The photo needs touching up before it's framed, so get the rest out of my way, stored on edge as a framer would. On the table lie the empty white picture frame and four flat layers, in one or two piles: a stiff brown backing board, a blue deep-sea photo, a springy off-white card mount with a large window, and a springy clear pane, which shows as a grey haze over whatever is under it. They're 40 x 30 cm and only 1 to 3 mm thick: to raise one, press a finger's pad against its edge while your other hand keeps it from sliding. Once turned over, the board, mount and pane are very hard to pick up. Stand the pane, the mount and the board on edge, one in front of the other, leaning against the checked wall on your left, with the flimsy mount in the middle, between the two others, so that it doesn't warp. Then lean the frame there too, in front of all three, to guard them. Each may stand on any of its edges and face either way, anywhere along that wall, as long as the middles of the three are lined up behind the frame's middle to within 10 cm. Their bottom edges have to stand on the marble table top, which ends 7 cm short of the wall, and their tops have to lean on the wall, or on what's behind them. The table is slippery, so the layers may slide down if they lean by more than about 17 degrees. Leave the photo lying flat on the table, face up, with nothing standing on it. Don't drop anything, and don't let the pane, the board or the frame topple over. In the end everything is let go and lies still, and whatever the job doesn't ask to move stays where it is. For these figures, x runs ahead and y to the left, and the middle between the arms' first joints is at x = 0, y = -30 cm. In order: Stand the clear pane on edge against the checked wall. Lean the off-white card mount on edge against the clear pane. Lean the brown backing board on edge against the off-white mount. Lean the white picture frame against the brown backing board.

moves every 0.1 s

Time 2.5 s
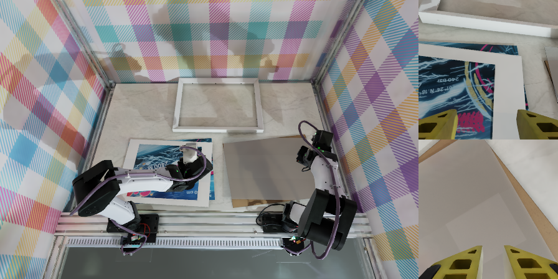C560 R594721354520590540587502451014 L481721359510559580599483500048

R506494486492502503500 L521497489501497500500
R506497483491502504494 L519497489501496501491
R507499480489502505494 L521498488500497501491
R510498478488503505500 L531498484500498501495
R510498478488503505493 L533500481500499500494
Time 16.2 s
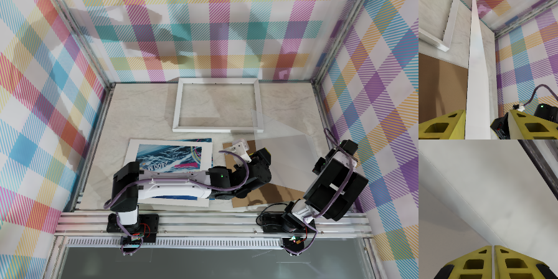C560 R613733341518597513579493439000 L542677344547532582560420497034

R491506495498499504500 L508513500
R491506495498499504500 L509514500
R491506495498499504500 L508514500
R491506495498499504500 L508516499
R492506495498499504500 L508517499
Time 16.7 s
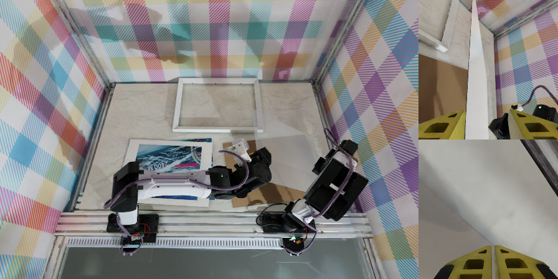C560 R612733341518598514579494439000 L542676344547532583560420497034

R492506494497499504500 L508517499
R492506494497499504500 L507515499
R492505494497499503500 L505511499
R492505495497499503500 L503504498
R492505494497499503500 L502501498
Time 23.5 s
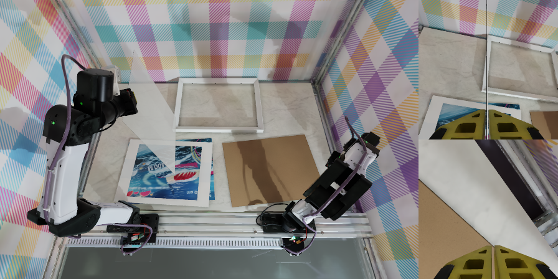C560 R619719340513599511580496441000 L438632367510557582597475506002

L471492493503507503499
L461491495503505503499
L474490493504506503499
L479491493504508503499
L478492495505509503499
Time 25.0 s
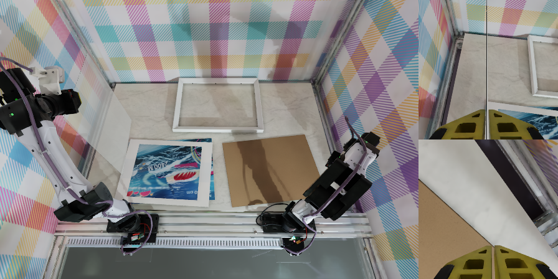C560 R619719340513599511580496441000 L391638372503561579599488505002

L483494502506507503499
L481494502506507503499
L473494502506506504499
L469496504506505504499
L472496503505506504499
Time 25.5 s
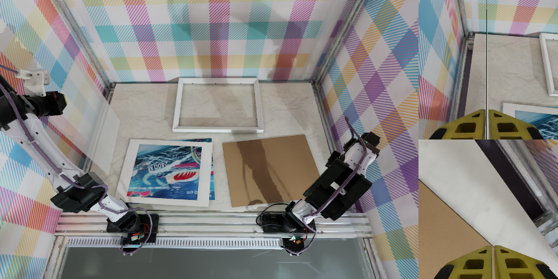C560 R619719340513599511580496441000 L377641374503561579600491503002

L481493502506506504499
L486491501506506504499
L491492500506506503499
L492491500506505502499
L496491500506504501499
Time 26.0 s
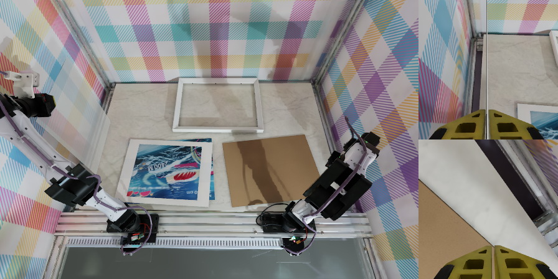C560 R619719340513599511580496441000 L367643375503560580600495501002

L499491500505504501499
L499490500505503501499
L498491500505503501499
L499492499505503500499
L500492499505503500499
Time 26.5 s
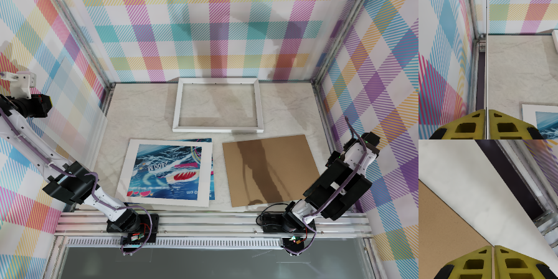C560 R619719340513599511580496441000 L365644375503560580600496499002

L499492500504502500499
L500491500504502500499
L501492499504502500499
L502492498504502500499
L503492498504502499499
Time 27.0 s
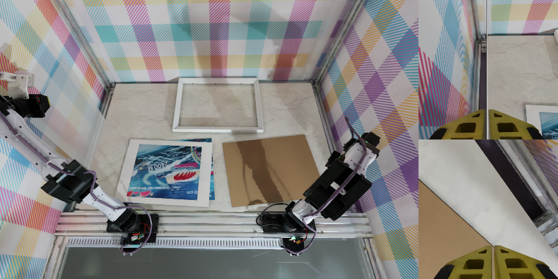C560 R619719340513599511580496441000 L362644375503560580600497499002

L505492499504502499499
L505492499504502499499
L506492498504502499499
L506491498504502499499
L506492498503501499499
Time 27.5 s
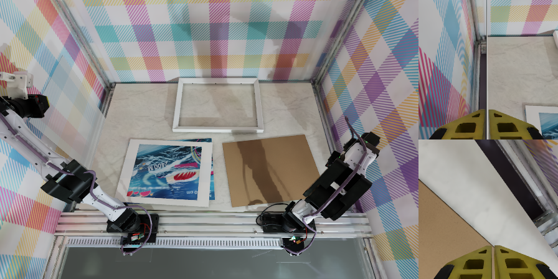C560 R619719340513599511580496441000 L362643375504559581600497498002

L505493499503501499499
L505494499
L504494498
L503495498
L502496498
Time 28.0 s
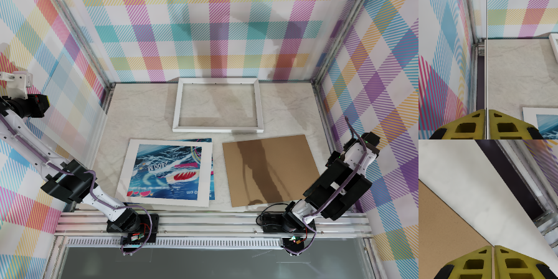C560 R619719340513599511580496441000 L363643375505557582600496496002

L502496498
L502497498
L501498499
hold
L498502501
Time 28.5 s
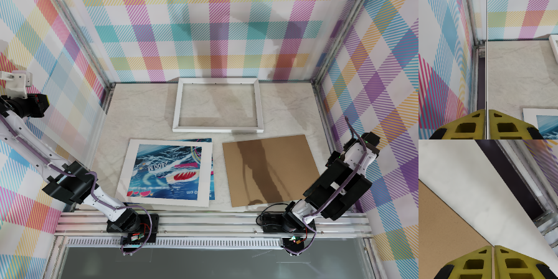C560 R619719340513599511580496441000 L364641375505556583600497497002

L498503501
L498503501
L498503501
L498503501
L499503501
L499503500
L499503500
L499503500
L499502500
L499502500
L499502500
L500502500
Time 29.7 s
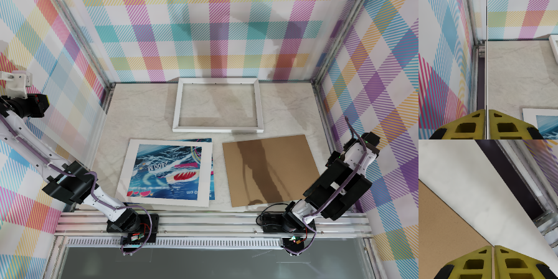C560 R619719340513599511580496441000 L364641375505556583600496497002

L501501500
L502501500
L504501500
L505502500
L507502500
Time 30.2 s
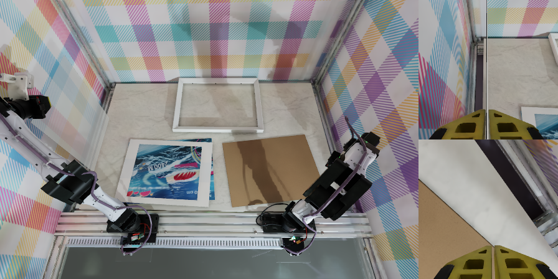C560 R619719340513599511580496441000 L363644375506557582600494497002

L508499499
L507499497500500503499
L505501498
L504503499498499501499
L503504499498499500521
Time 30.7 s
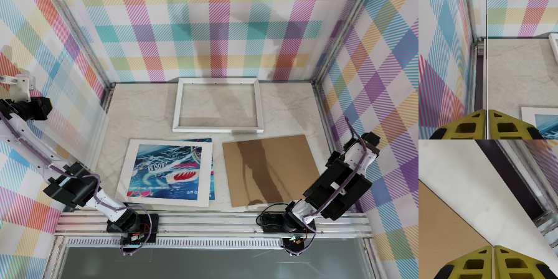C560 R619719340513599511580496441000 L364645374505557582600495498005

L503505499497499500521
L502505498497499501517
L501506498496499502500
L496506498496499505500
L492507498495499508500
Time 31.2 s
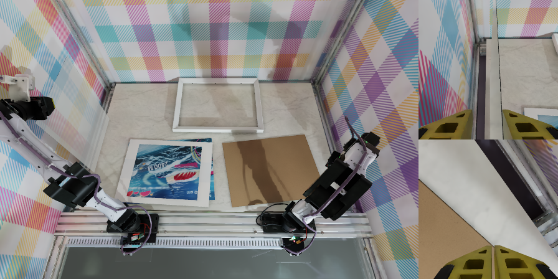C560 R619719340513599511580496441000 L363645375503557582600497499023

L488508498495499511500
L485509498494499513500
L483509498494500514500
L483511497493500514500
R497500500 L482511497493499515500
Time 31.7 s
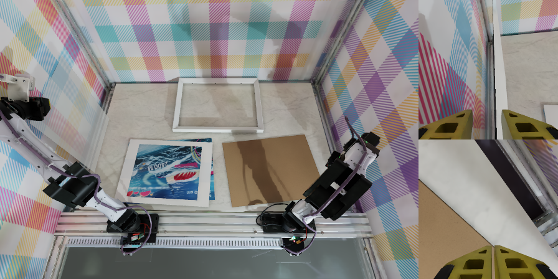C560 R619719340513599511580496441000 L358645375494558581599512499023

R493500500500498500500 L480510497493499515500
R480501500500493500500 L483507496494498513500
R469499500501489500500 L486501495496498512500
R459498502501484499500 L489494496498498511500
R455497502501482499500 L492489495500499510500
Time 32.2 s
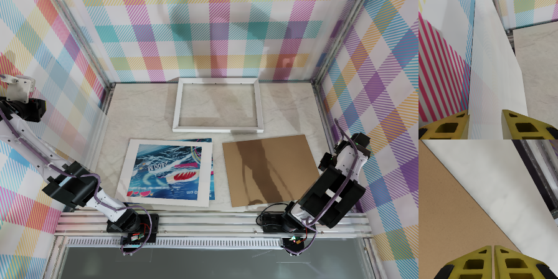C560 R612719339512598512585496447000 L353646375487559580597523499023

R459499501500483500500 L495486495500499509500
R459500498500484500500 L496482494501499509500
R457501498499483500500 L498477493502498509500
R457501498499484501500 L499476493502498509500
R456500498499484501500 L501476492503498509500
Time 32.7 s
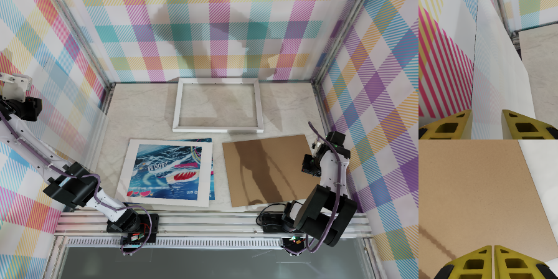C560 R593719339509598516596496472000 L351643374483557581596528500023

R457501497499485501500 L503475490503498509500
R458501496499487501500 L504474489503498509500
R458501495499487501500 L511475489503499509507
R458501495499488500500 L517475489503500509507
R460501495499489500500 L520478489502501508500
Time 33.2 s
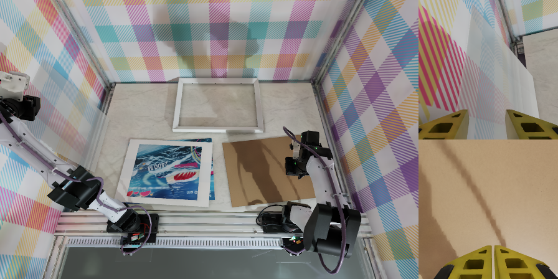C560 R576719339504598519600497497000 L354637371480553583594533502030

R460501496499489500500 L527485489501503507505
R460501496499490500500 L532494490500504505505
R462501496499490500500 L534500492499505503500
R461502497499490499500 L535507493498505502500
R461502498499490499500 L533513492497504501500
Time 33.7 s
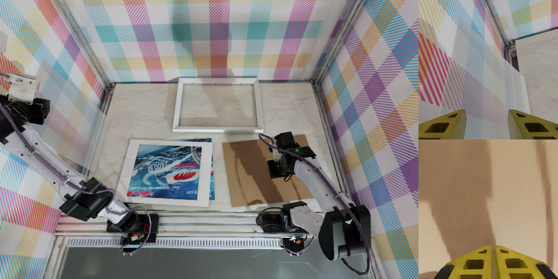C560 R559720337500598518598497520000 L365636367482551584594535498034

R462502499499490499500 L530519491496504499500
R463500502500491500500 L523525491495502498500
R462497506502491500500 L518532490494501497500
R459494510504491501500 L516538490492500496500
R457492513506490502500 L514540490492500495500
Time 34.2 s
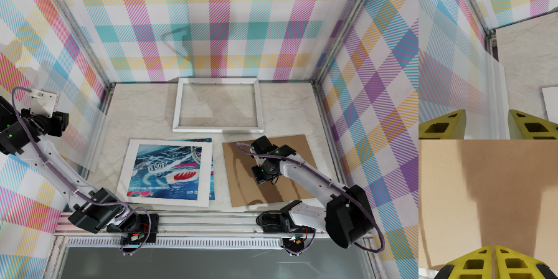C560 R547722333499599512593496537000 L374647364489558581596528494034

R458492514506491503500 L512539490492499495500
R458493513505491503500 L512540490492499495500
R466493513505494502500 L509528493494499498500
R465493512505493502500 L509528493494499497500
R463494511504492503500 L509530492494499497500
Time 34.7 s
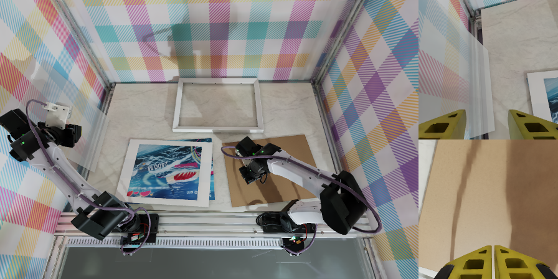C560 R534722334497599513586496552000 L379664360494566575598518492034

R458494510504490503500 L511539490492499495500
R464494509504492503500 L509530492493499496500
R463494508504491503500 L509530492494499496500
R461495508504490503500 L509532491493499495500
R455496508503488503500 L512540489492499493500
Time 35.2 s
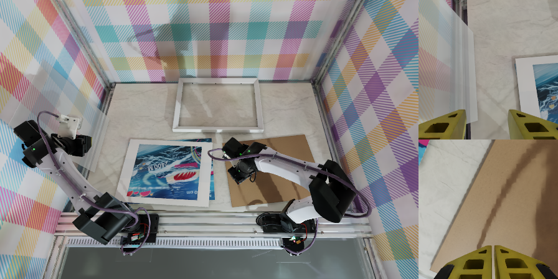C560 R523722335495599512578496562000 L382679356500573569599508491034

R462495508503490503500 L509530491493499495500
R462495507503489503500 L509531491493499495500
R460495505503487503500 L510532491493499496500
R455497504502485503500 L512540489492498494500
R462497504502488503500 L510531491493499495500
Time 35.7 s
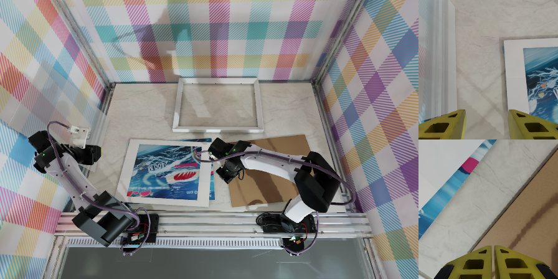C560 R512722336494599512569495572000 L386693352507578562600497492034

R463498503502488504500 L509531491493499495500
R462498502502488503500 L510533492493499495500
R456499502502486503500 L512542489491499493500
R462499502502488503500 L510532491492500495500
R467502502501490504500 L509531491492500495500
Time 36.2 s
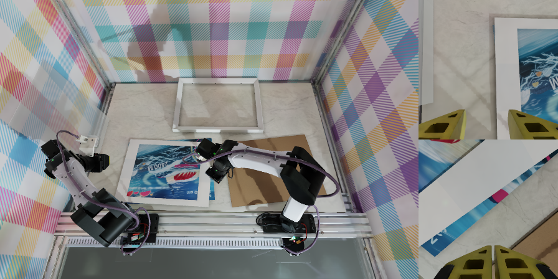C560 R502723337492599513560495580000 L390705349512581557599489494034

R471505501501491503500 L510536491492500494500
R469508500500490503500 L513546488490500492500
R471506499500491504500 L511537490491500493500
R476508500500493504500 L509534492492500495500
R480510500501495505500 L507532494493500496500
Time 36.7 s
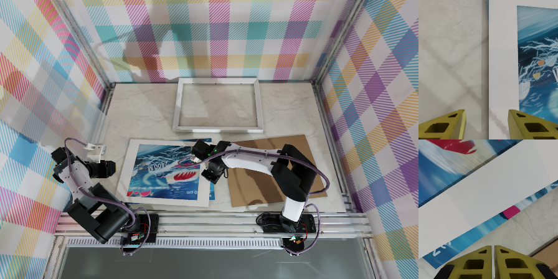C560 R498726337492599512554494584000 L393719346518584551598481496034

R481513500500496504500 L508535493492500495500
R483514498500497504500 L507529493493500496500
R487515496499497502500 L505524495495500498500
R489514495499497502500 L505520496496501499500
R490513495499497502500 L505520496496501498500
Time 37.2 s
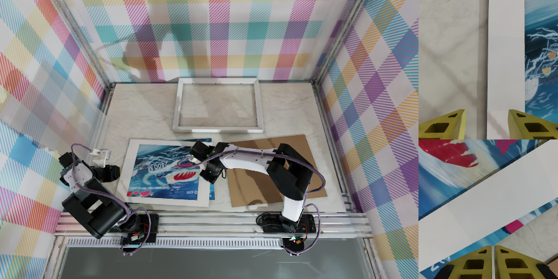C560 R496728338490599514553494585000 L394728345520585549598478497034

R491512495499497502500 L505517496495501498500
R491511495498497501500 L505516495496501498500
R491510495498497501500 L506513495496501498500
R491509495498497501500 L506513495495501498500
R491507495499497502500 L506513495495501498500
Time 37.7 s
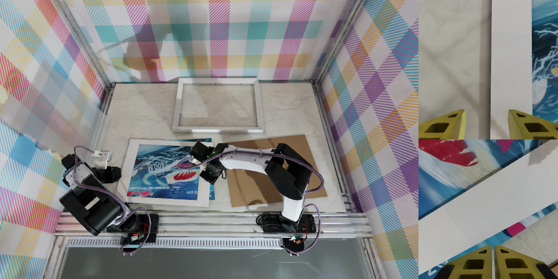C560 R496730338490599513553494585000 L394732345520585549598478497034

R491507495499497502500 L506514495495501498500
R491507495499497502500 L507512493495501498500
R493506495 L507509493495501498500
R496505496 L507507494495501498500
R498502498 L507507494495501498500
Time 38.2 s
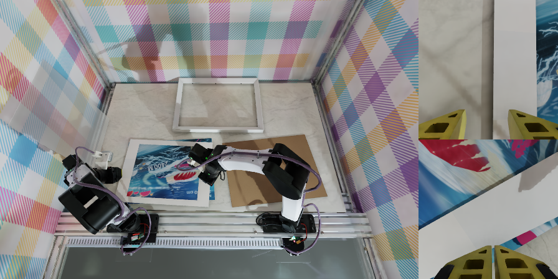C560 R494732337488598512551495586000 L393734346520585549598479497034

L508507493495501498500
L508507493495501498500
L507506493495501497500
L505504494496500498500
L504503495497500498500
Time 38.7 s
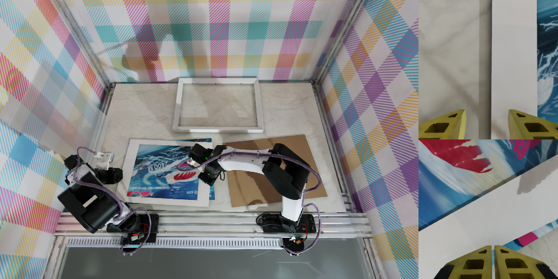C560 R493732337487598512551496586000 L394735345521586547598478497034

L504501497
L504500497
L503500498
L502500498
hold
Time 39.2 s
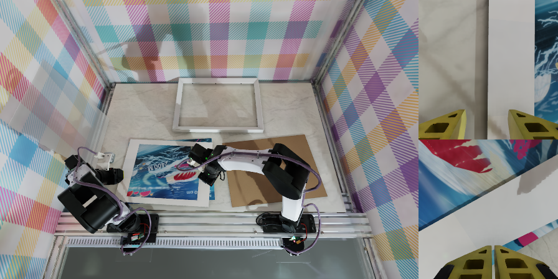C560 R493732337487598512551496586000 L395735344522586546597477497034

hold
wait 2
R501501500 L500500500
R501502500 L500502500
R501505500 L499505501
R500507500 L499507501
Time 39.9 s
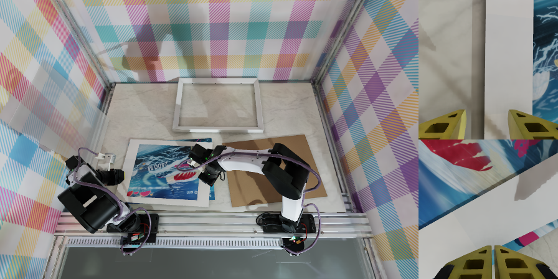C560 R494732337488598512551496586000 L396736343523587545597476497034

R500509501 L497509503
R499509501 L496510504
R501510500499500499500 L494509506
R504511498499500498500 L493508507503500503500
R512514494497500494500 L495505507503500503500
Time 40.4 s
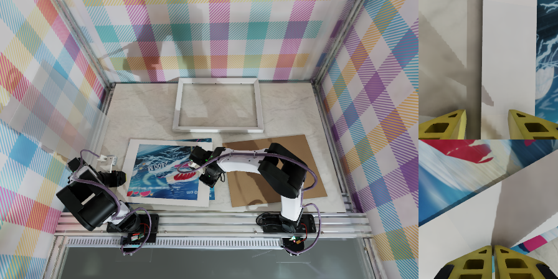C560 R494736337489599511551496586000 L397739342524587543597474498034

R518518490495500492500 L498504506503500502500
R519518489495501491500 L499504505
R523522486493500489500 L504504504
R526526484492500487500 L508504503
R527526484492500487500 L508504502
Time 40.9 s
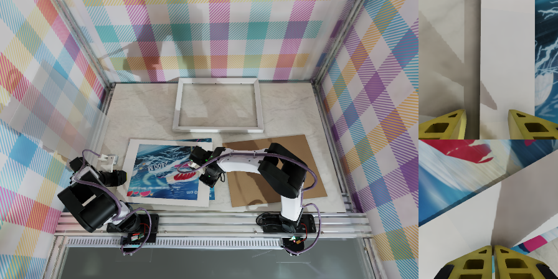C560 R494736337489599511551496586000 L397739344523586546597476497034

R526527483492500486500 L510503500
R524527483492500486500 L510503500
R524527483492501486500 L510503499
R523527483492501486500 L509503499
R523527483492500487500 L508502499
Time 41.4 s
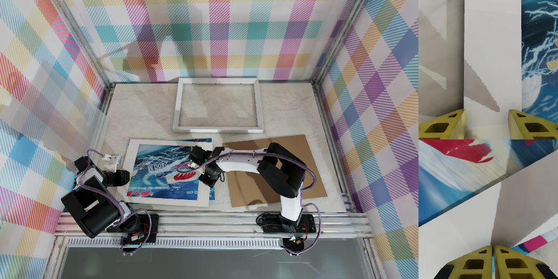C560 R494736337491599511550495586000 L401739344521586546597478496034

R522527483492500487500 L510502499
R522527483492500487500 L511502499
R522527483492500487500 L513501498
R522528483492500488500 L513501498500500496500
R522528483493501488500 L513501498500501496500
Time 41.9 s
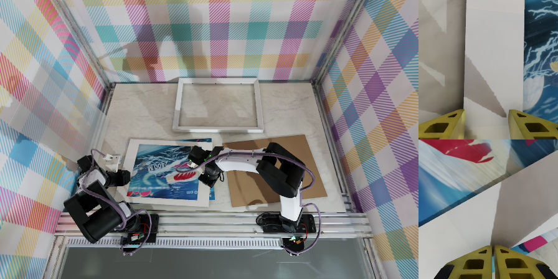C560 R494736337492599510550495586000 L401740344517587546598482498035

R522528483493501488500 L513501499500501495500
R522527484493501488500 L513502499500502494500
R522527483492501488500 L513501499500502494500
R522527483492501489500 L513501499500502494500
R522528483492501489500 L512501499500502494500
R522528483492501489500 L512501499500502494500
R522527483492501489500 L512501499500502494500
R522527484492501489500 L513500497500502494500
R521527484493501489500 L515499495500503493500
R520526485493501490500 L518495492500503491500
R519525486493501491500 L520491490500503489500
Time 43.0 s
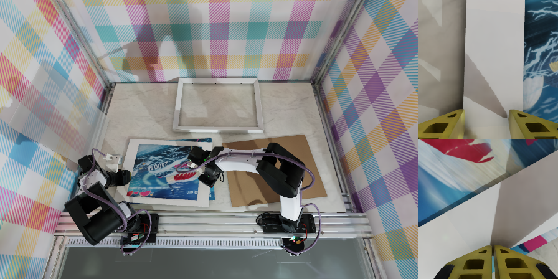C560 R494736337492599511550495586000 L401739344516587547598483499035

R517523487494501491500 L524487488500503486500
R516522488494501492500 L529483486500503483500
R515521489495501493500 L532477488502503481500
R513520490495501494500 L535473489503503480500
R512519490495501495500 L537470491504503478500
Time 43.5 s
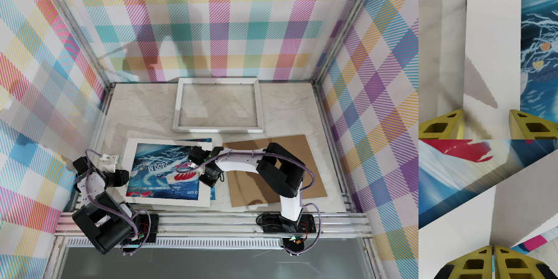C560 R495736336493599511550494586000 L402732342518584551598480500036

R511518491496501496500 L537467492505503477500
R509516492496501497500 L538464492506503476500
R507515493496501498500 L538462493507503476500
R506514493497501499500 L538460493507502475500
R505513494497500499500 L538460493507502475500
